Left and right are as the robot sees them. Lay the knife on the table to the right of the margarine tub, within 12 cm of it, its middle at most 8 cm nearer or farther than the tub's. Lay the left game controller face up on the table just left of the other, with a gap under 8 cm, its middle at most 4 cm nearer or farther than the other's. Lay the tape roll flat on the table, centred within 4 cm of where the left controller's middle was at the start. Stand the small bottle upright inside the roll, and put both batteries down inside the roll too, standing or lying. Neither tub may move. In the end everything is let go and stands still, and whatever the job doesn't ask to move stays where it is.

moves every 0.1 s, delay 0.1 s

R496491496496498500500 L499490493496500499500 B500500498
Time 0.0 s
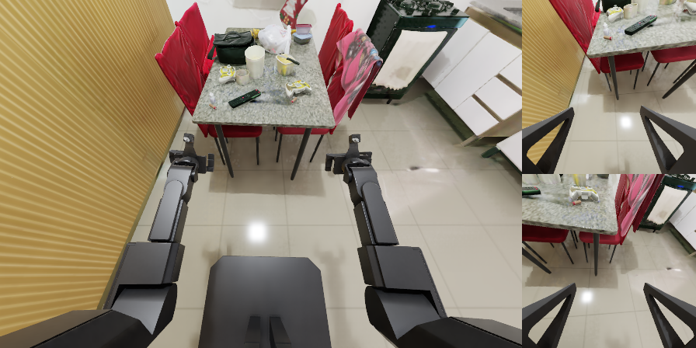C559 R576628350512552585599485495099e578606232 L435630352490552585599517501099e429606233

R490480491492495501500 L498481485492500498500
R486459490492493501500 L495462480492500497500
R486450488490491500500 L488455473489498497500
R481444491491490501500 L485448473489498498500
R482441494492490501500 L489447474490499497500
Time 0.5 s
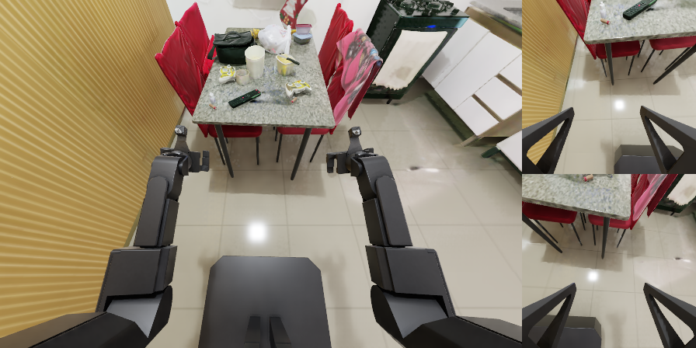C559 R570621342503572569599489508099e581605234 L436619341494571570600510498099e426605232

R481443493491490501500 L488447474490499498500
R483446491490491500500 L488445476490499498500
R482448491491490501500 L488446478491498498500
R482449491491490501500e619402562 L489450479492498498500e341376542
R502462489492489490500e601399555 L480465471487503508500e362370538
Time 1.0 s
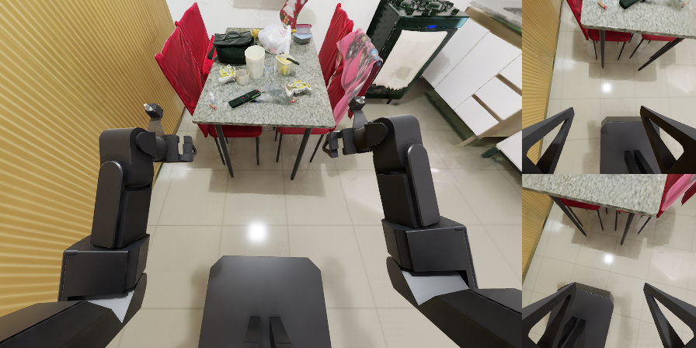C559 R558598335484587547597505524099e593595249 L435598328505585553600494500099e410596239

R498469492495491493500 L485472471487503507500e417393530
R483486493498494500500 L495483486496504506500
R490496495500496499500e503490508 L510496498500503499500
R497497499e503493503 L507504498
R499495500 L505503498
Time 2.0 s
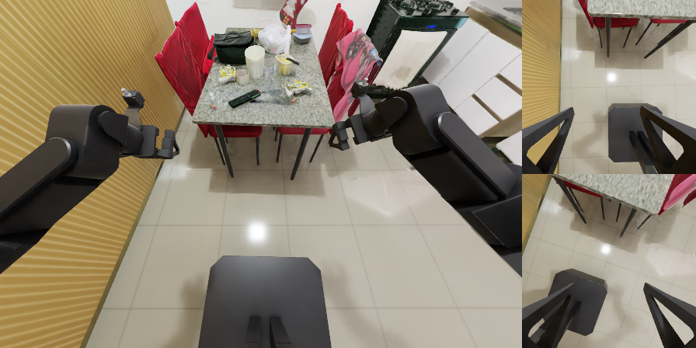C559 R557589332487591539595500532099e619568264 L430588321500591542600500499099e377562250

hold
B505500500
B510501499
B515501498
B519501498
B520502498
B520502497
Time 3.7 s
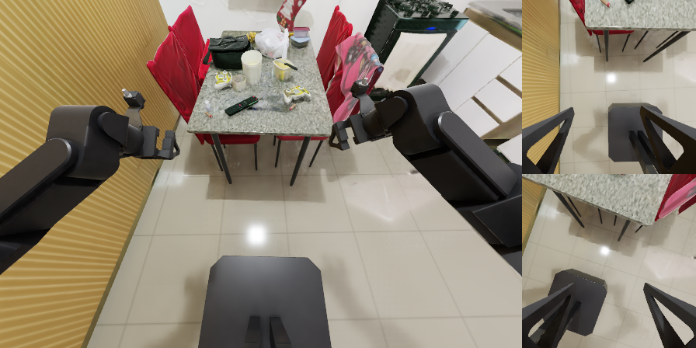C559 R562586328487591540595500532099e623565259 L435586317501591542600500498099e381560247

B520503497
B520503497
B520503497
B520503497
B521503497
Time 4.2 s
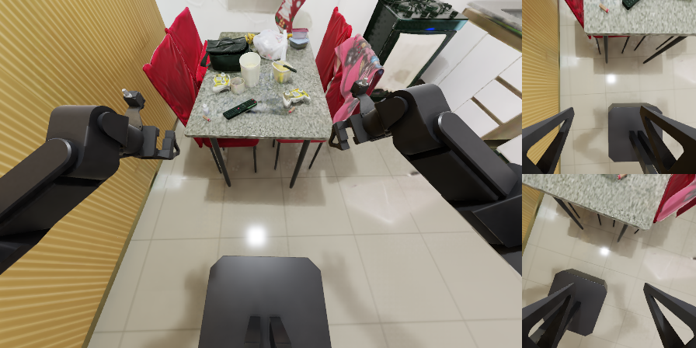C559 R558585330487591539595500532099e619564261 L430584319501591542600500498099e377558249

B521503498
B521503498
B520503497
B520502497
B520502497
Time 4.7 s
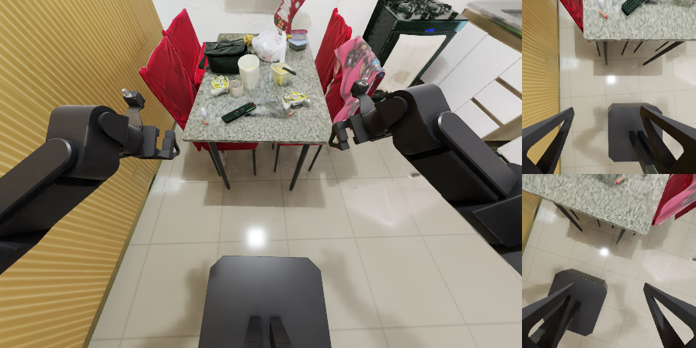C559 R561588334487591539595500533099e622567265 L433588322501591542600500498099e380562251

B520502497
B520503497
B521503497
B521503497
B521503497
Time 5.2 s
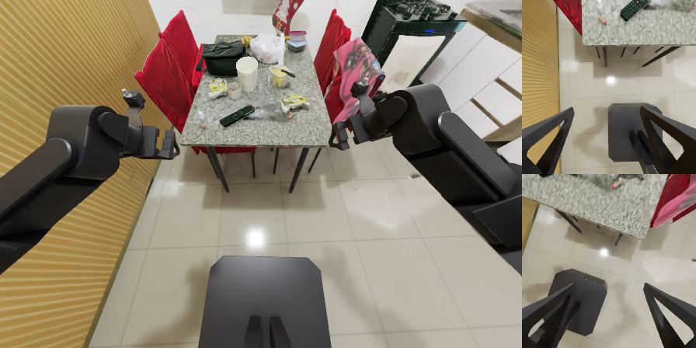C559 R565590331487591539595500532099e626570262 L438590320501591542600500498099e385564249

B520503497
B520503497
B520503497
B520503498
B520503498
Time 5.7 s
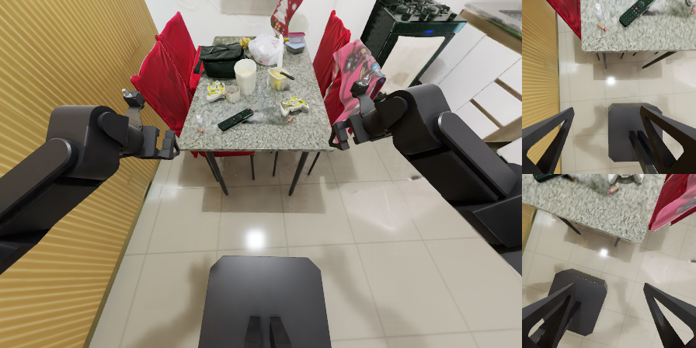C559 R563586330487591539595500532099e624566261 L435586319501591542600500498099e382560249

B520503497
B520503497
B520503497
B521503497
B521503497
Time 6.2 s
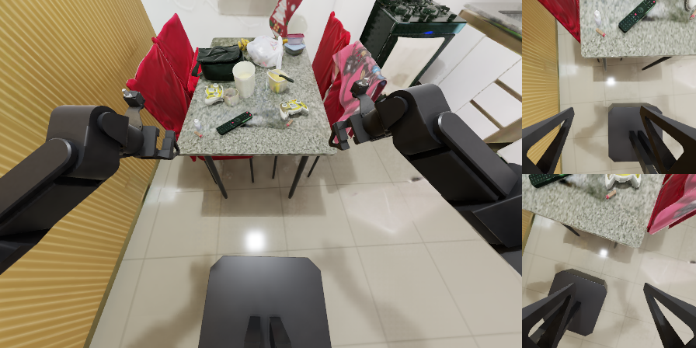C559 R560589333487591540595500532099e621568263 L432589322501591542600500498099e379562252

B521503497
B520503497
B520503497
B520503497
B520503497
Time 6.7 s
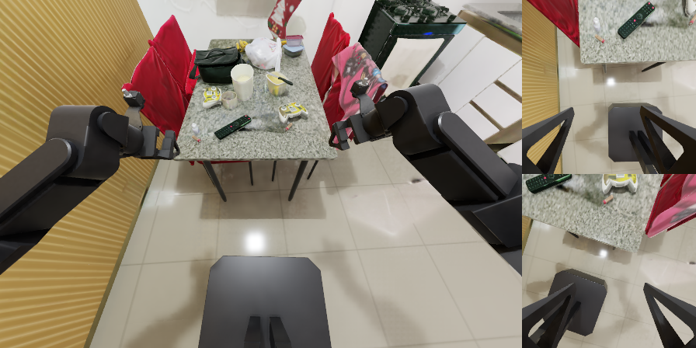C559 R561588331486591539594500534099e624568263 L434588318500591542600500500099e382562247

B520503497
B520503497
B520503498
B520503498
B521503497
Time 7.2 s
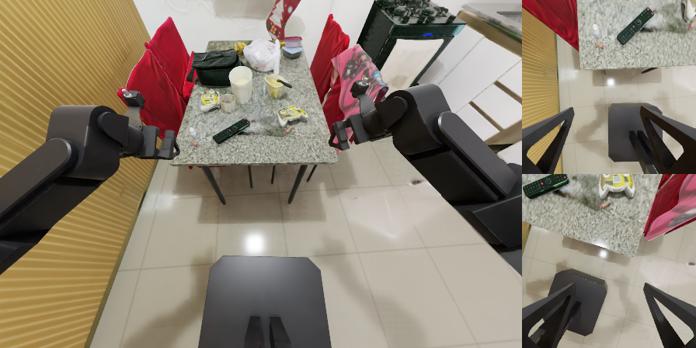C559 R561587330488591540595500531099e621566260 L433587321502591542600500496099e379561251

B521502497
B521502497
B520502497
B520502497
B520502497
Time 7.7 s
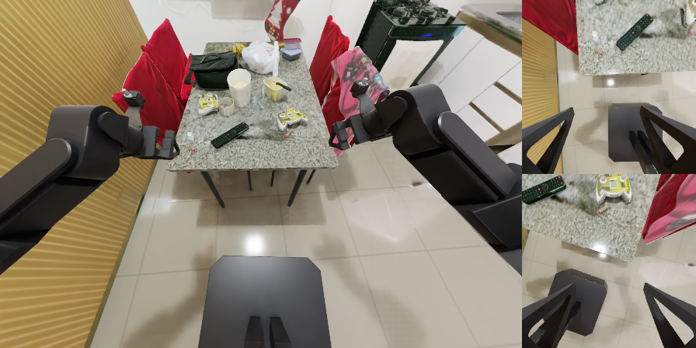C559 R562584328487591539595500532099e623563259 L435583317501591542600500498099e381557247

B520502497
B520502497
B521502497
B521502497
B521502497
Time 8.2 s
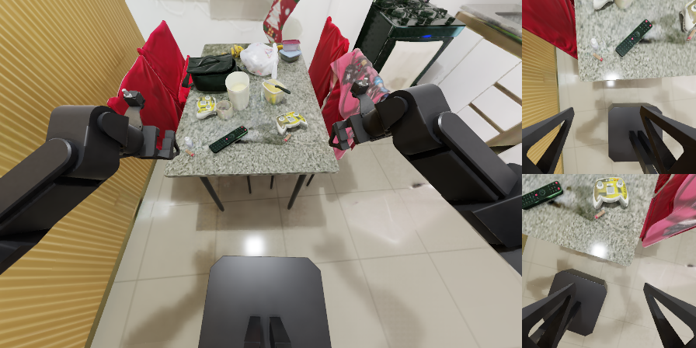C560 R561586332487591539594500533099e623565263 L434586320501591542600500499099e381559249

B520502497
B520502497
B520502497
B520502498
B521502498
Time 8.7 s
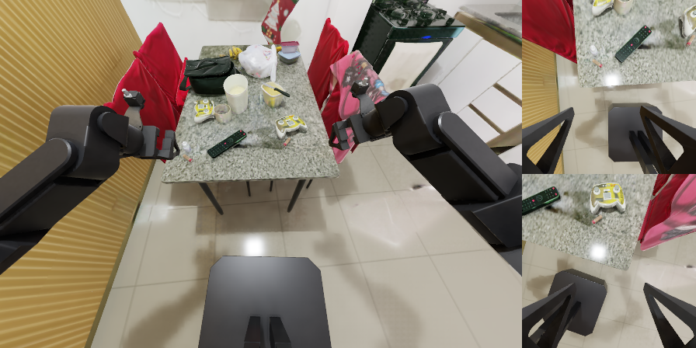C558 R558588335486591539594500533099e620567266 L431587322500591542600500499099e379561251

B521502497
B521502497
B520501497
B520501497
B520501497
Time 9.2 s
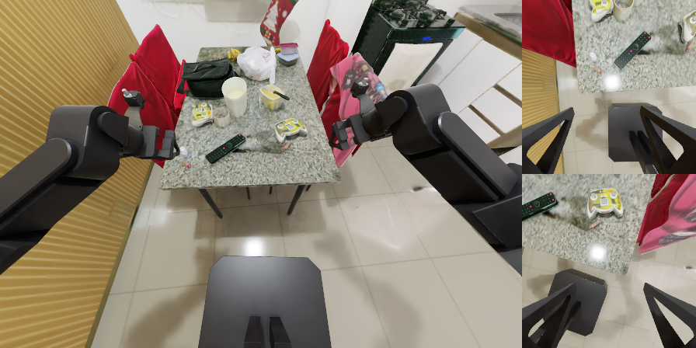C559 R560587331487591540595500532099e620567261 L432587320501591542600500498099e379561250

B520501497
B520501497
B521501497
B521501497
B521501497
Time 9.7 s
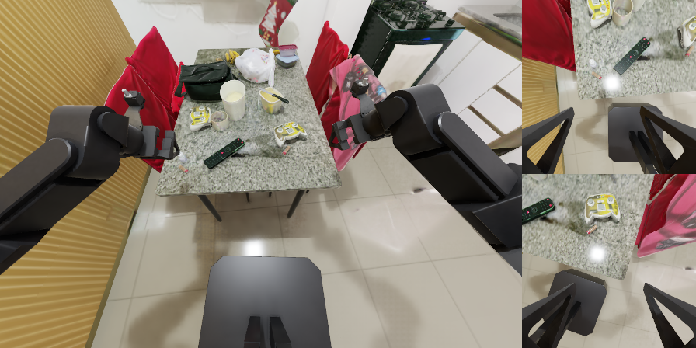C559 R559587332487591539595500532099e620567262 L431587321501591542600500498099e378561251

B521500497
B520500497
B520500497
B520500497
B520500497
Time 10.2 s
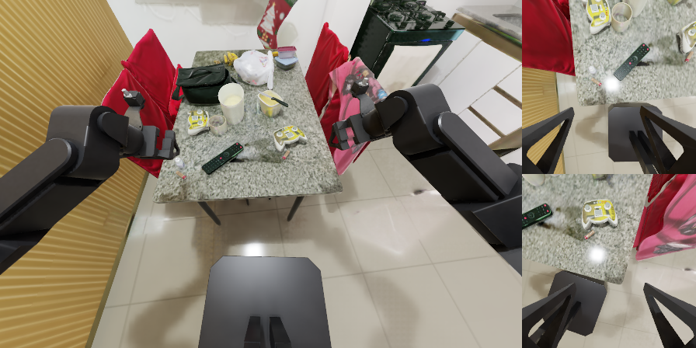C559 R560589332487591539594500533099e621568263 L433588320501591542600500499099e380562250

B521500497
B521500497
B521500498
B521500498
B521500497
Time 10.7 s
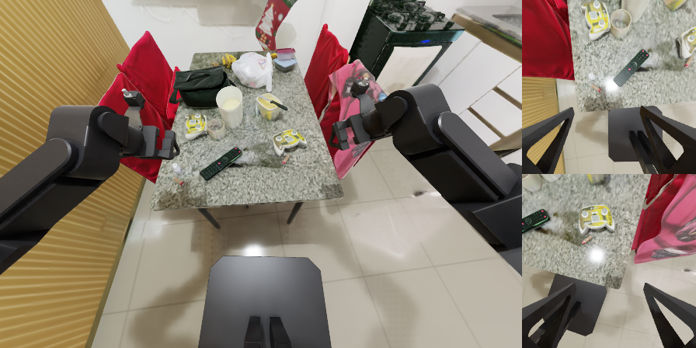C560 R560592331487591539594500533099e622571262 L433591318500591542600500499099e380565248

B520500497
B520500497
B520500497
B520500497
B521500497
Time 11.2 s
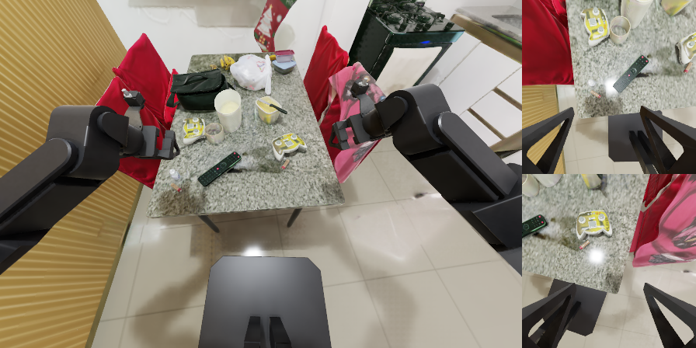C560 R559590330487591539595500532099e620570261 L432590319501591542600500498099e378564249

B521500497
B521500497
B521500497
B521500497
B520500497
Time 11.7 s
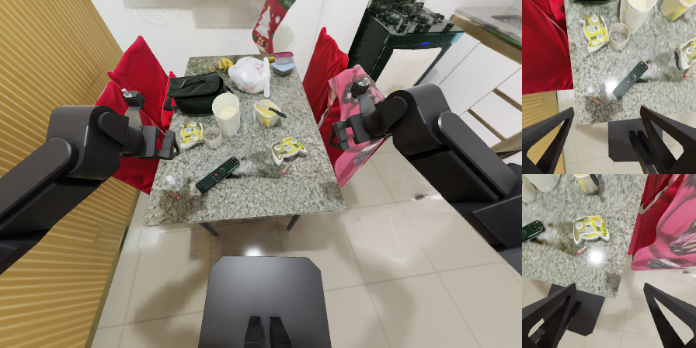C559 R562589332487591539595500532099e623568263 L435589321501591542600500498099e381562251

B520500497
B520500498
B520500498
B521500497
B521500497
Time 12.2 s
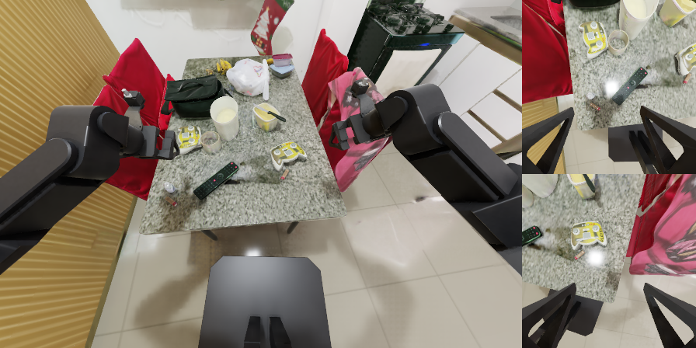C559 R560589332487591539595500532099e621568263 L433589320501591542600500498099e379562250

B521500497
B521500497
B521500497
B520500497
B520500497
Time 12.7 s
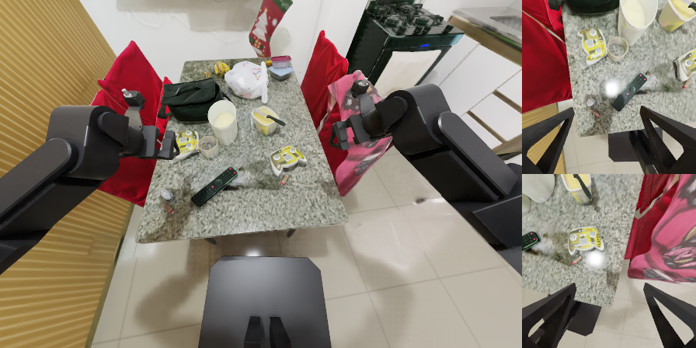C559 R559588332487591539595500533099e621567263 L432587320501591542600500498099e379561249

B520500497
B520500497
B521500497
B521500497
B521500498
